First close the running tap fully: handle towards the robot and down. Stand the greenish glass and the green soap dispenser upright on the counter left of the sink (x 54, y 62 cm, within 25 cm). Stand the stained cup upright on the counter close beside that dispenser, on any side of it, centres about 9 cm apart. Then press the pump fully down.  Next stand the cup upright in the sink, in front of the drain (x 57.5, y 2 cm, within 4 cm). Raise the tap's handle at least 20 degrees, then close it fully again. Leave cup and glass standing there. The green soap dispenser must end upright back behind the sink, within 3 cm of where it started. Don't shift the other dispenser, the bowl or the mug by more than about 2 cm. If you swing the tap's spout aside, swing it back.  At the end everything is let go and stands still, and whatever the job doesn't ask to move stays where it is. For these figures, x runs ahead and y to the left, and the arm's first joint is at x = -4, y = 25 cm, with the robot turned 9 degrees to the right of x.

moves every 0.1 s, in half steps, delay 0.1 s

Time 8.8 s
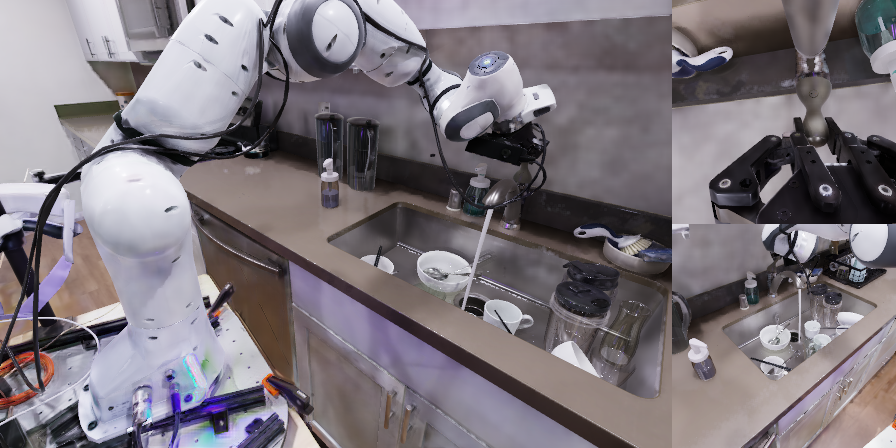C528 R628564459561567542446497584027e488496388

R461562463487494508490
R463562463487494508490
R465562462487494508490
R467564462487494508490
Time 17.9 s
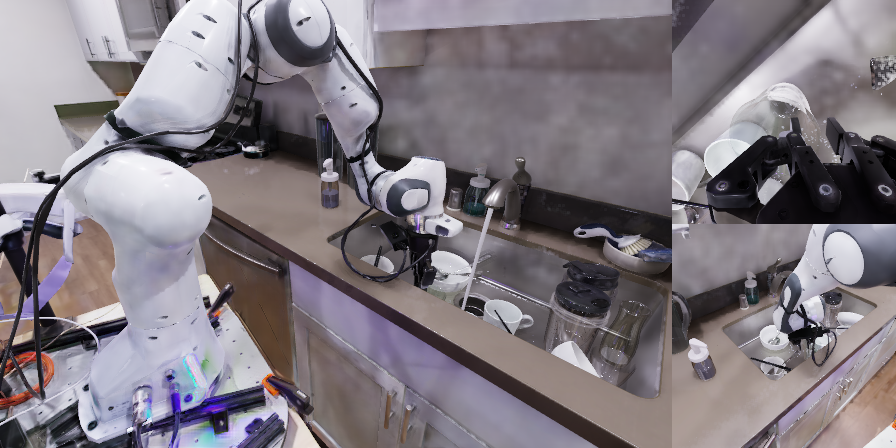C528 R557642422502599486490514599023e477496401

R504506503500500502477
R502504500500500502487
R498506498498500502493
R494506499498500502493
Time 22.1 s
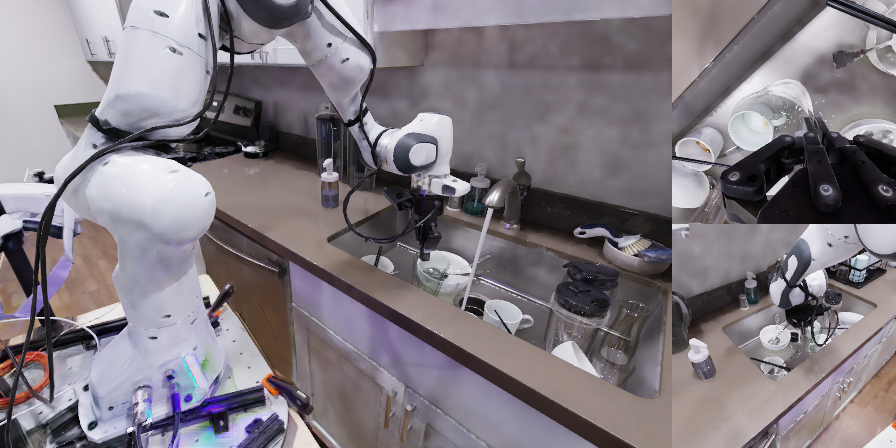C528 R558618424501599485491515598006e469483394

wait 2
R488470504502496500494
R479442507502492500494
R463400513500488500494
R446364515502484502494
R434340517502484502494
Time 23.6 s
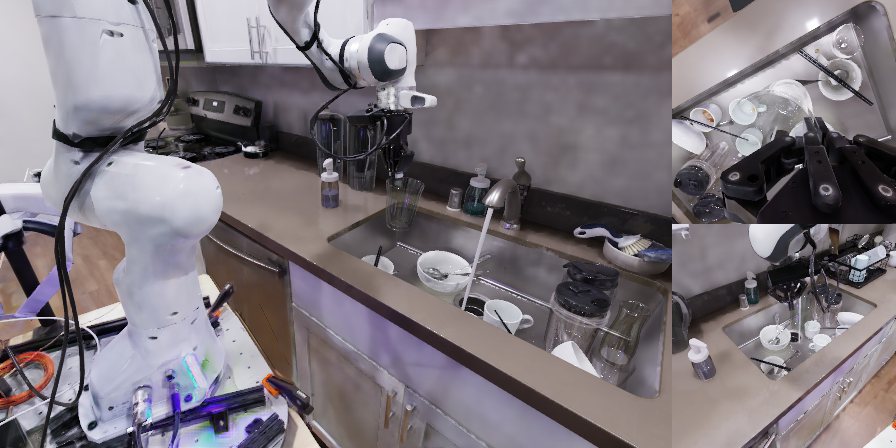C528 R535571440505599486468515593006e450465372

R427480528500490502494
R429488529500492500494
R426490534500492500494
R417490543500490500494
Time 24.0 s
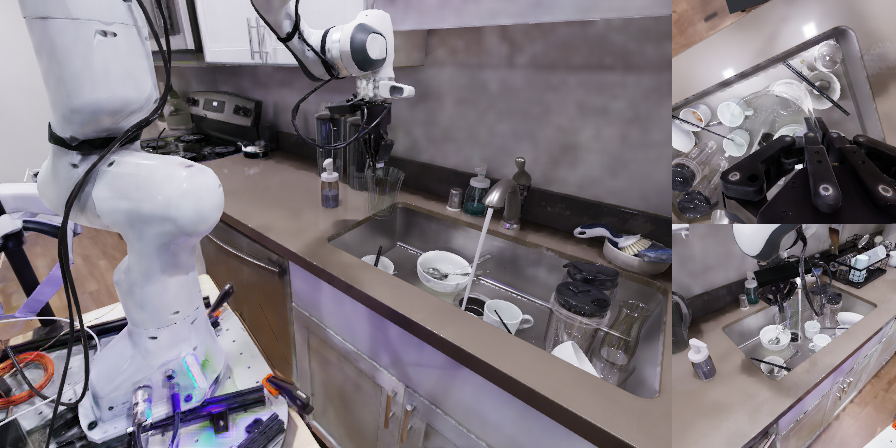C528 R526569447506599486464515592006e447464370

R428490534502492502494
R428490534502492502494
R426490536500492502494
R417488543500490502494
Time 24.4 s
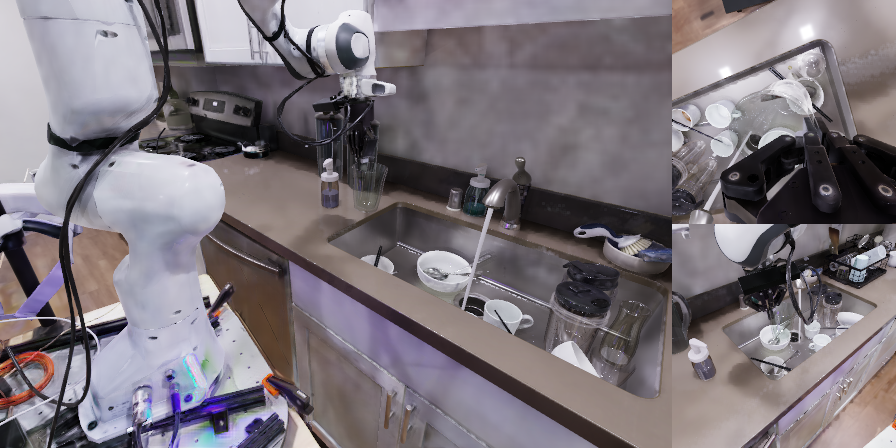C528 R516568454506599487460515590006e446464371

R430490533500492502494
R428488538502492502494
R429486542502492502494
R422484549500492502494
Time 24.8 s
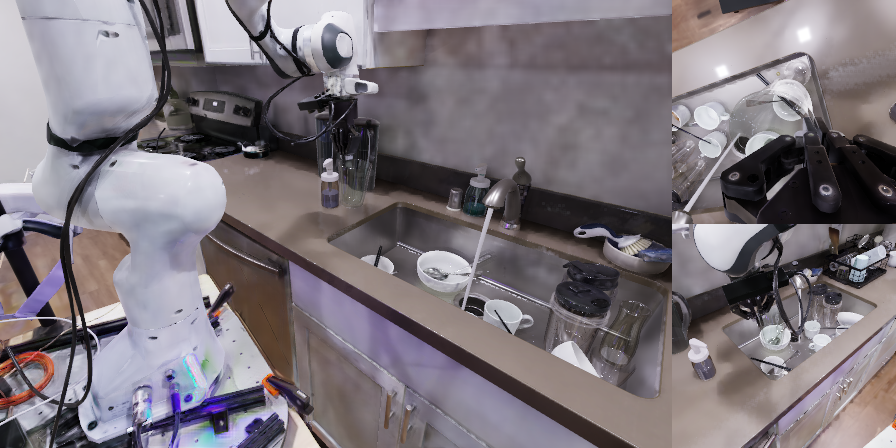C528 R507568461507599487456515589006e444463371

R435486541500494502494
R431486545500492502494
R430488550500492502494
R425490556500492502494
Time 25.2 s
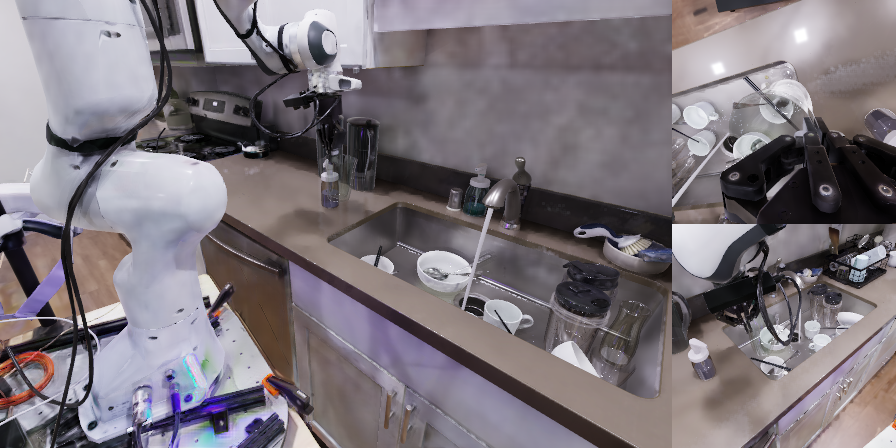C528 R497566468508599488452515587006e442463373

R438494547500494502494
R436496549499494504494
R432498553499492504494
R425498562499492504494
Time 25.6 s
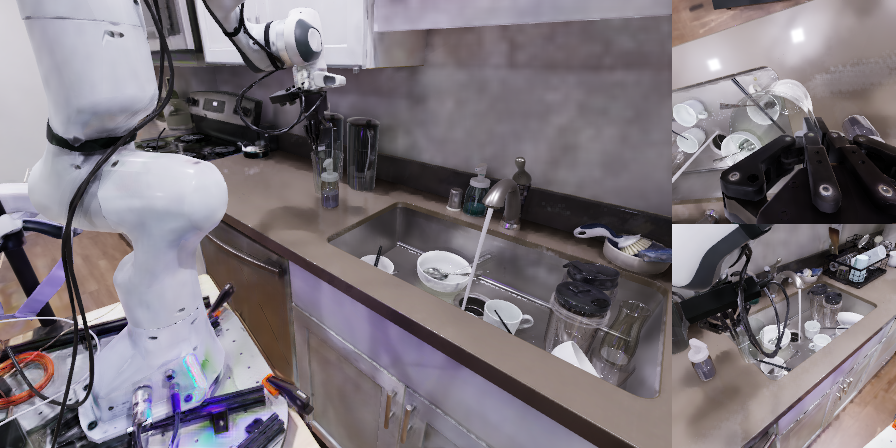C528 R489564475509599488449515585006e441464375

R436498553499494504494
R432498553499494504494
R431498556499494504494
R422496563499492504494
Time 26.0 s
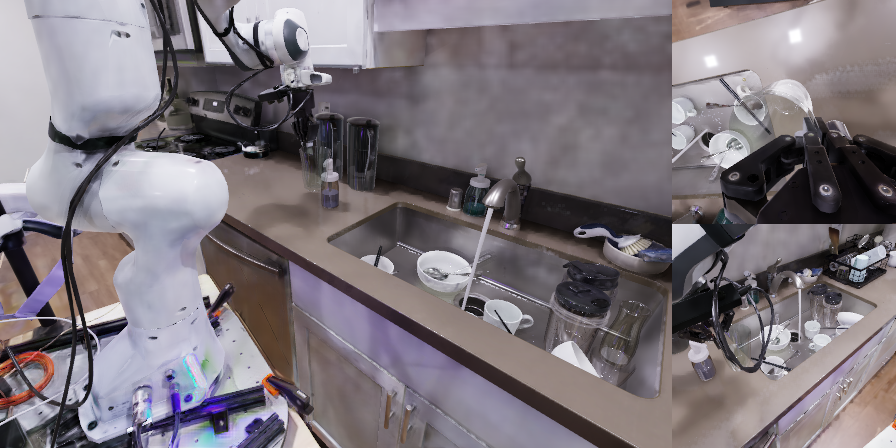C528 R480564482510599489446515583006e440465379

R434498551499494504494
R432498553499494506494
R431498556499494506494
R423496563499492506494
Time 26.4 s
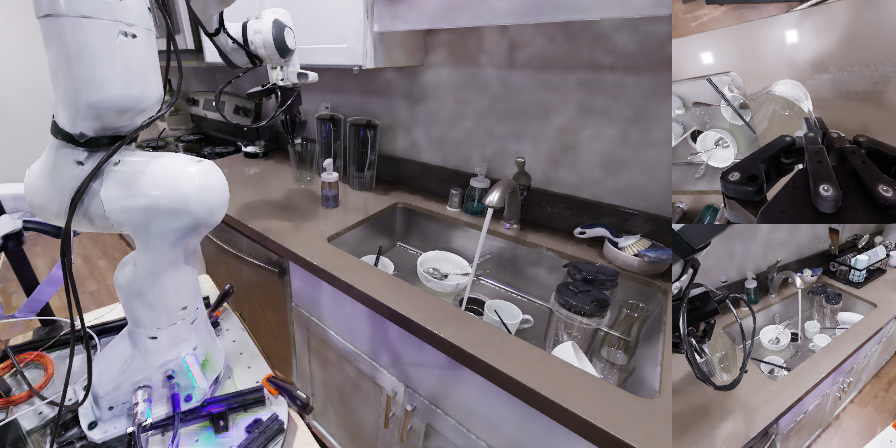C528 R471563490510599489442515580006e438467383

R434498551499494504494
R431500556499494504494
R429502558497494504494
R422500565497492504494
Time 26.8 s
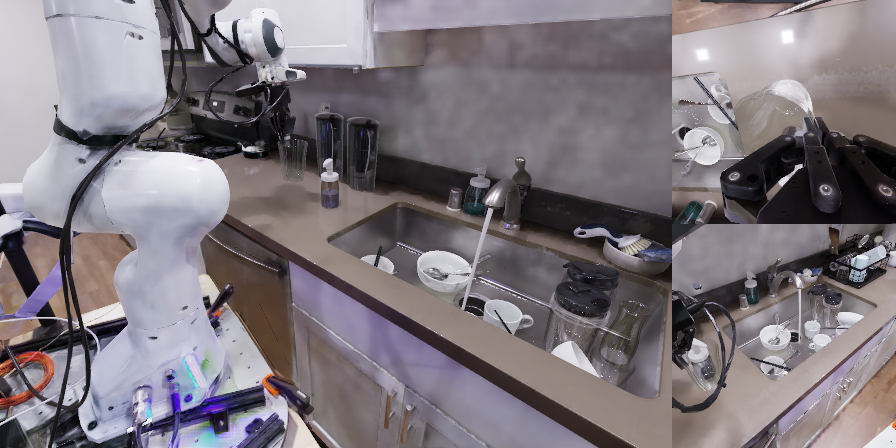C528 R462562497511599490439515578006e437469388

R436502553499494504494
R439514560499494504494
R446528566499492504494
R445536576497490504494
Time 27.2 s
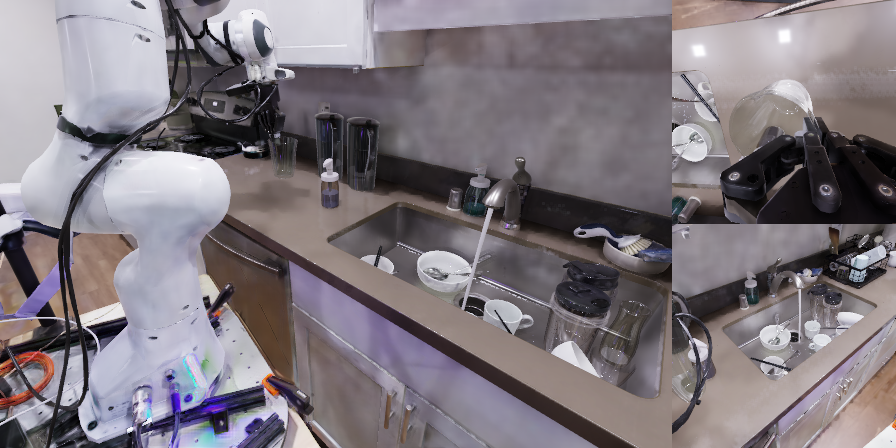C528 R454563505512599490436515576006e435472394

R455532560497492504494
R470546560497492504494
R484558561497492504494
R492570564499492504494
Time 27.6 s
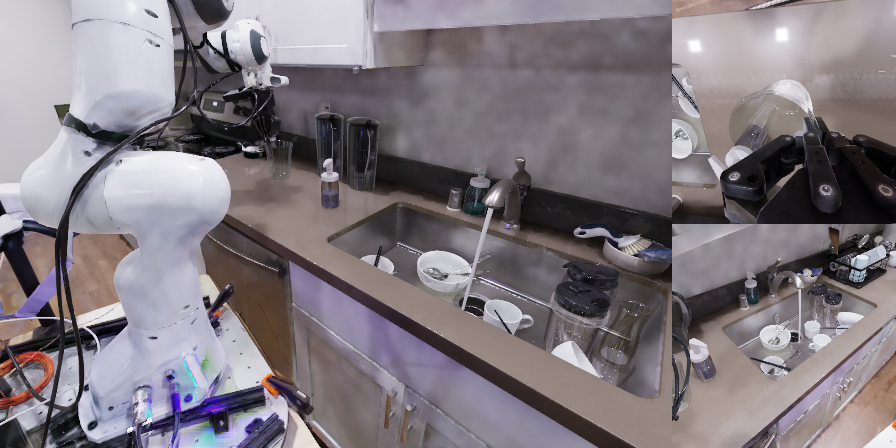C528 R450569513512599490434516574006e435478402

R493558553499492506494
R497564555501490506494
R502566558501490506494
R504568560503490506494
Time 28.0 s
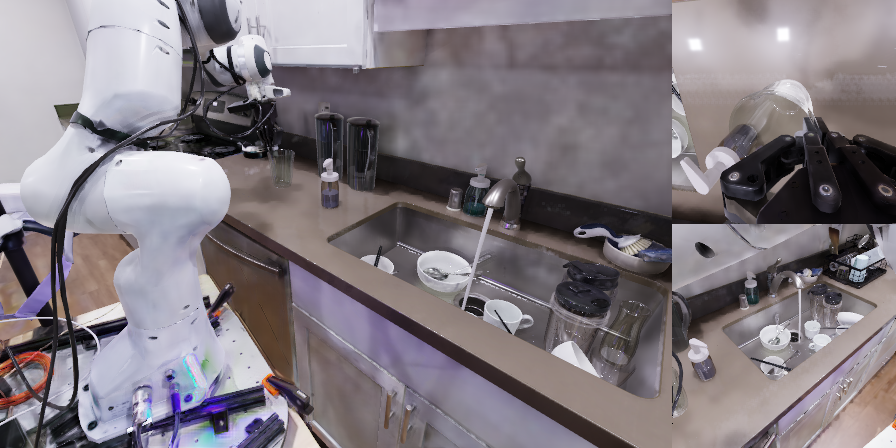C528 R451579519513598488433517572006e435485410

R501558552503490506494
R498556543503492506494
R494550533505494505494
R491546525505494505494
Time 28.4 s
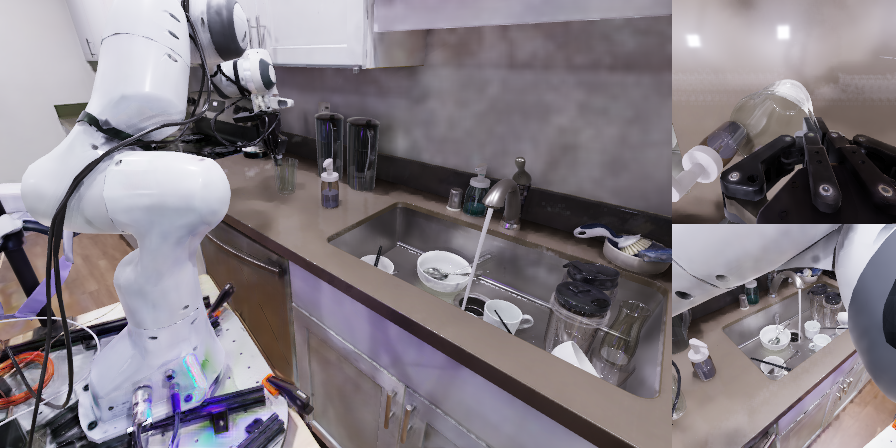C528 R452586523513598488432518571006e435490414

R490538519505494507494
R490534515503494506494
R490528513503494506494
R490526513503494506494
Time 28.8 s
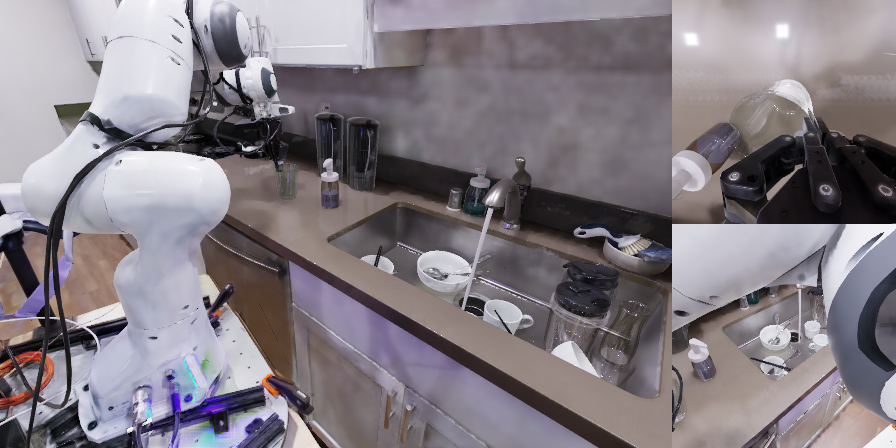C528 R452591524513598488431518571006e435492416

R490524513505494505494
R490526513505494505494
R490526513505494505494
R489522509503496506494
